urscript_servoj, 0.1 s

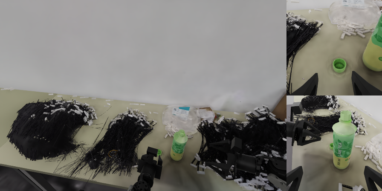R joints 11 -67 15 115 -47 -3 29, 471 -218 181, 47 82 -31, 87 -49 1, 89. L joints -14 5 -23 -111 1 28 -6, 518 9 78, 89 -28 -37, -30 -95 0, 48. Torso joints -310. Base. Camera 153 59 729, 79 0 -61, 1 -100 0
servoj([0.1962, -1.1621, 0.2693, 2.0121, -0.8187, -0.0524, 0.5148]) # right
rq_move(2) # right
servoj([-0.2420, 0.0880, -0.3950, -1.9374, 0.0242, 0.4862, -0.1054]) # left
rq_move(119) # left
set_torso([-0.310])
set_base([0.000, 0.000, 0.0000])

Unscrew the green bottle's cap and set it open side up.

rq_move(0) # right
servoj([-0.2892, 0.1071, -0.3872, -2.0273, 0.0242, 0.5202, -0.1054]) # left
rq_move(107) # left
set_base([0.000, 0.000, 0.0006])
